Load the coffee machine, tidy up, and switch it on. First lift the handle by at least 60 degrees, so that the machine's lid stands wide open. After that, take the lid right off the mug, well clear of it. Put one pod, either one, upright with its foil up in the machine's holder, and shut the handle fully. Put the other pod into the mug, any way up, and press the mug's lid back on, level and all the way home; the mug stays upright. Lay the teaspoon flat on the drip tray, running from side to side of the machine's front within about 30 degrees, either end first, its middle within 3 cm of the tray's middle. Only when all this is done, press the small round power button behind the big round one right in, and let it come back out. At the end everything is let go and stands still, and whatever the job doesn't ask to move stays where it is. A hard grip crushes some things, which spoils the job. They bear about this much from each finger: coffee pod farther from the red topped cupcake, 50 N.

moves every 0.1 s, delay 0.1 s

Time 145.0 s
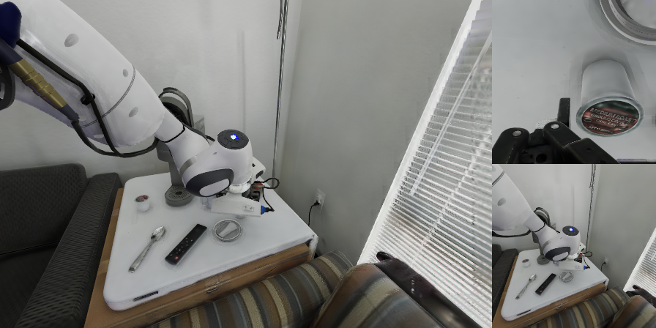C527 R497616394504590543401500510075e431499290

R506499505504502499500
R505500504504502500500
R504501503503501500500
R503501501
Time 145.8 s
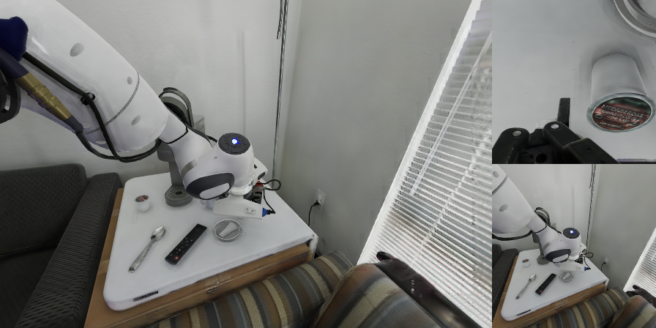C527 R499616395506588547401500512075e432501290

hold
hold
hold
hold
R499500499499500500460
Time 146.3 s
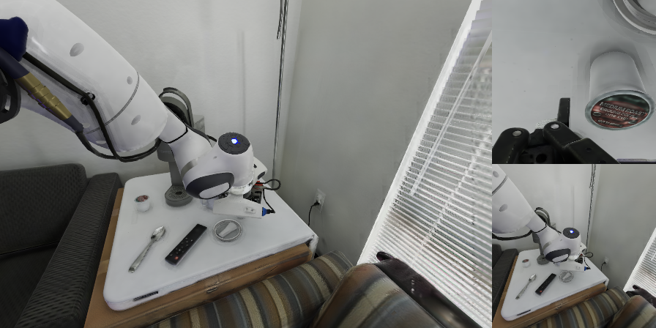C527 R499616395505588547401500512075e432501290

R499500499499500500460
R499500499499500500460
R499500499499500500460
R499500499499500500460
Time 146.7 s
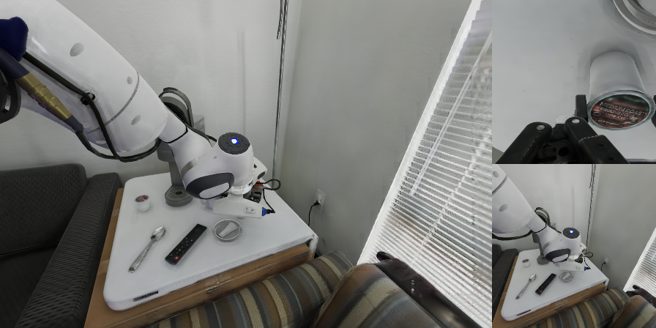C527 R499616396505588547401500512051e432501290

R499500499499500500460
R499500499499500500460
R500500499499500500460
hold
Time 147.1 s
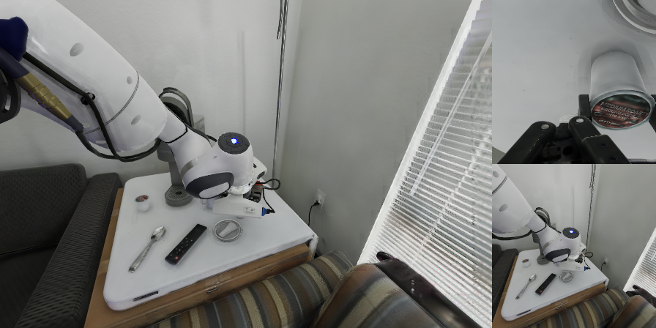C527 R499616396505588547401500512049e432501290

hold
hold
hold
R500488498
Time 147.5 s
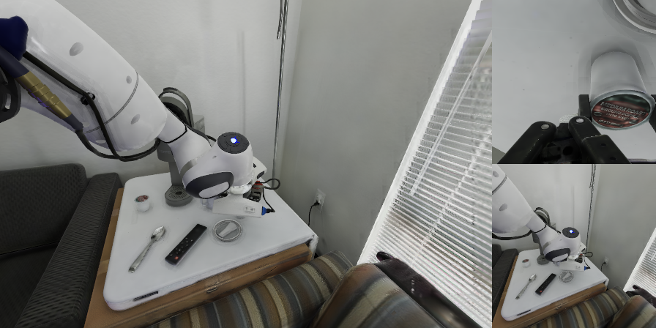C527 R499616396506588546401500511049e431500290

R500475498
R493453496501500501490
R484436494501498501490
R466429487503496502490
R451428480504494503490
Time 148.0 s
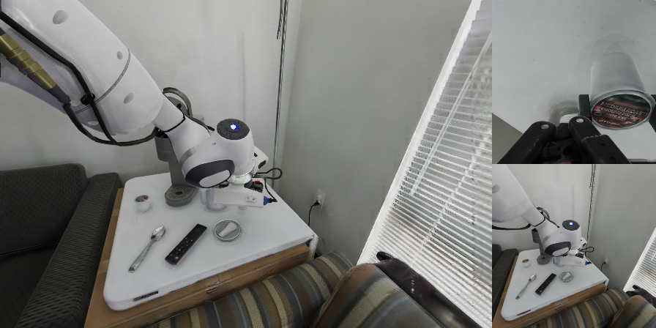C527 R500605397507587548401502511049e430494288

R455448479503495503490
R451451475504493501490
R447452473505492500490
R441447473507491499490
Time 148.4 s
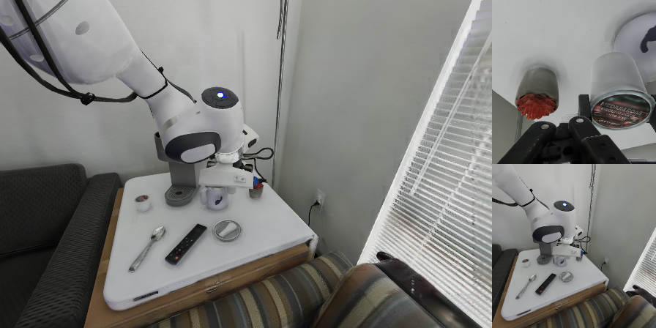C527 R489589395503586551400499508049e427477282

R437440471507491499490
R453453474505493498490
R453452473505493498490
R451451473506492497490
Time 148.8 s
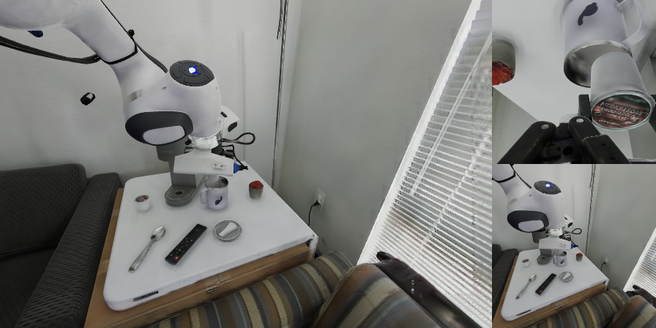C527 R474575391498582557400496501049e424463272

R445445473507491497490
R442440472507491496490
R442437476509491496490
R441437480510491496490
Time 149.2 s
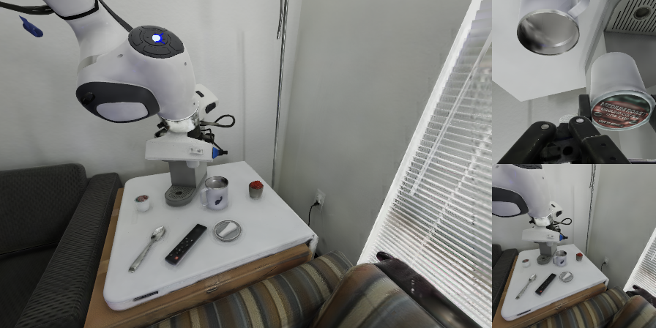C527 R459560388492577563400495494049e418453262

R446443499514492496490
R451449516518493497490
R467465521516495497490
R483479519512497497490
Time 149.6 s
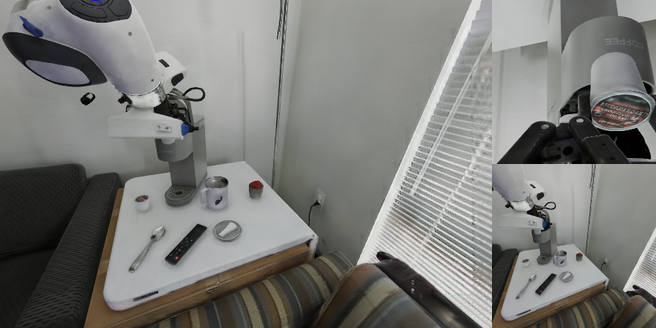C527 R443543390488567573401496487049e411445254

R496489515509498498490
R502492515508499498490
R504490516507499499490
R503489516507499499490
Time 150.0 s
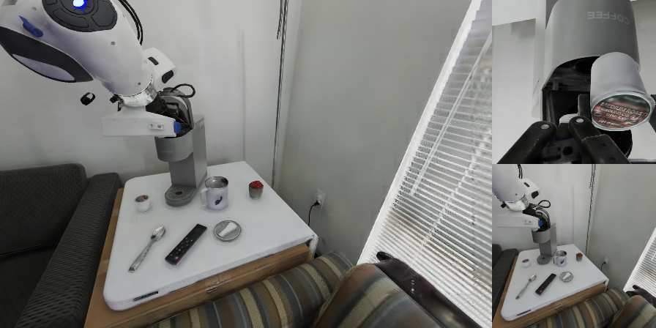C527 R439541393487562577401498485049e413446254

R502487516507500498490
R502487516507500498490
R502487513506500498490
R504488509505500498490
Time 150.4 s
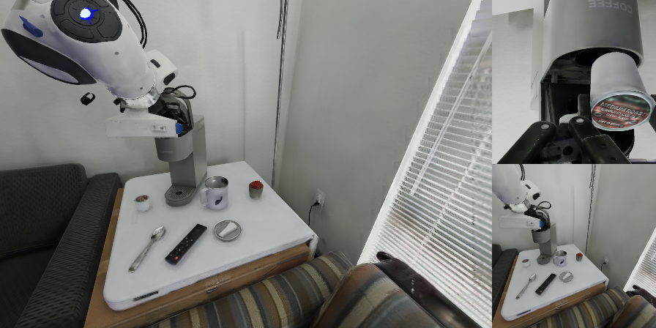C527 R438541396486559579401497485049e417449254

R505489507504500498490
R505489505504500497490
R504489504503500497490
R504489504503500497490
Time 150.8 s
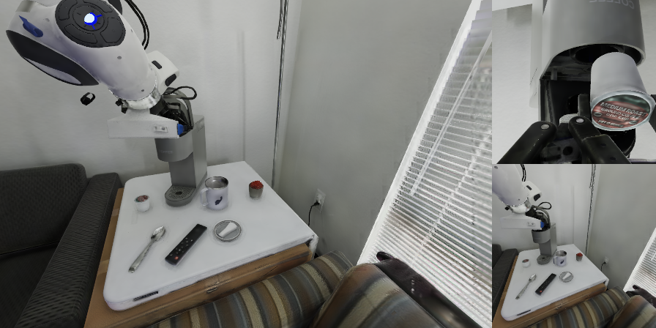C527 R438540397486558580401497484049e419450254

R504490503503500498490
R503494502
R501498501
hold
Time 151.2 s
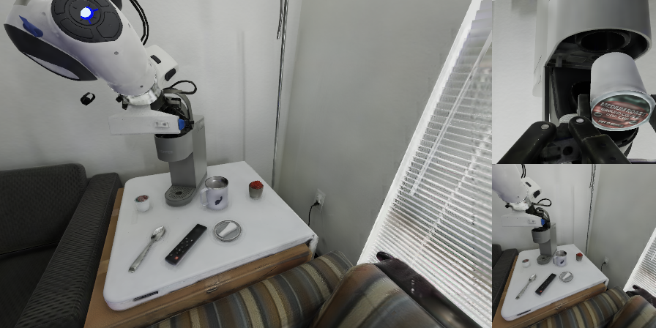C527 R439537398487556582401500485049e421450253

hold
hold
hold
hold
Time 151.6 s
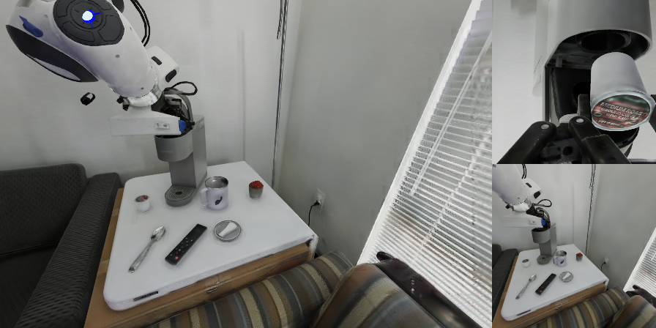C527 R439538398487556582401500484049e422451253

hold
R499506508
R498512516501500500490
R496518525
R496525532502500501490
R497527531e527536528
R499527529
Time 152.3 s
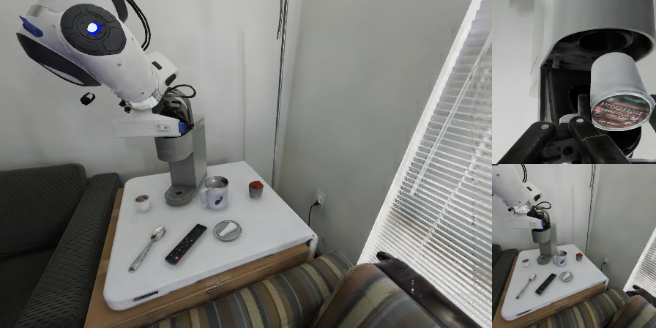C527 R437541403487555583401500484049e426456257

R501525524500500500490
R502523521498500499490
R502519518496500498490
R501515516494500497490
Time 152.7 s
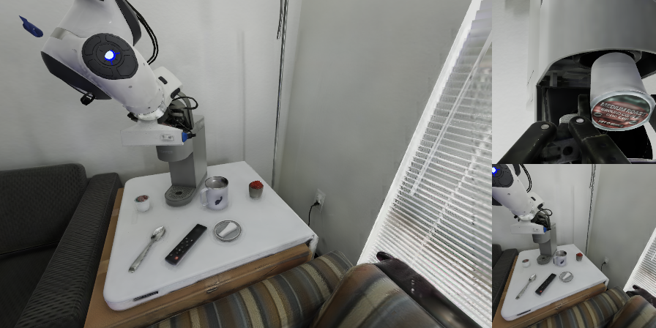C527 R437548409487555583401499485049e430463263

R499510514490500497490
R498507511487499497490
R498498506489499497490
R499493503490500498490
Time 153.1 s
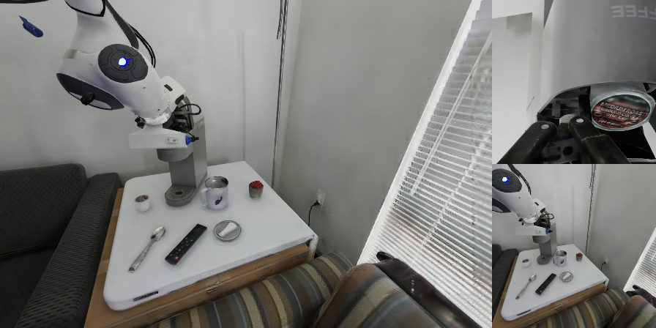C527 R437555414488562578401500484049e423462271

R500493501491500499490
R500498501492500500490
R500501501494499500490
R500501500496499500490
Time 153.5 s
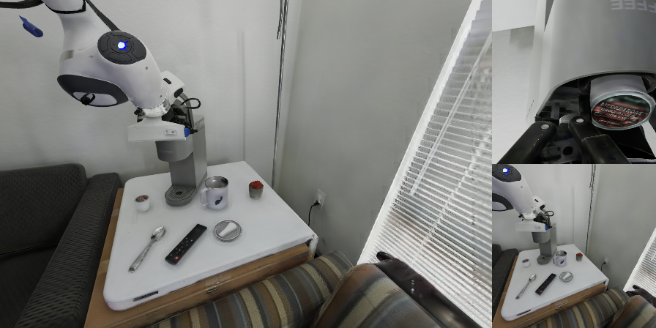C527 R437554415490567573401501485049e414458275

R500501500497499501490
R500500500497499501490
R500499500497499501490
hold
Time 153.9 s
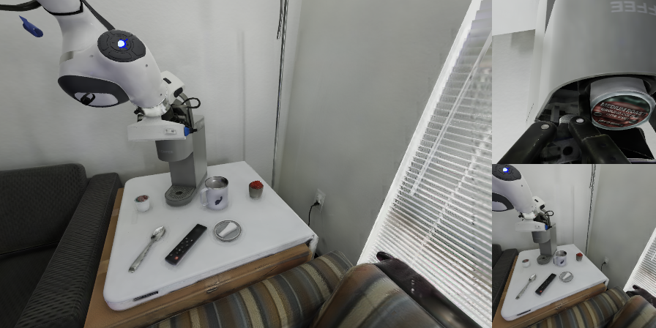C527 R437555415490569572401501485049e413458276

hold
R500498500
R500498500499500501514
R500498499500500501510
